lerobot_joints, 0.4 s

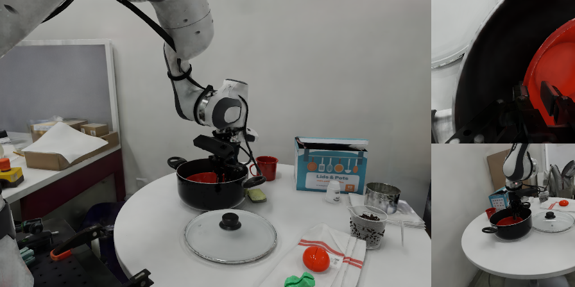R joints -3 46 12 -103 -2 148 3, 638 116 64, -2 15 -99, -8 99 15, 22. Camera 13 -484 440, 68 69 -26, 71 -70 0
{"j1.pos": -3.3, "j2.pos": 46.4, "j3.pos": 11.6, "j4.pos": -102.6, "j5.pos": -2.1, "j6.pos": 148.3, "j7.pos": 2.7, "grip.pos": 25}

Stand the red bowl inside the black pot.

{"j1.pos": -2.7, "j2.pos": 46.4, "j3.pos": 11.1, "j4.pos": -102.6, "j5.pos": -2.0, "j6.pos": 148.7, "j7.pos": 2.7, "grip.pos": 25}
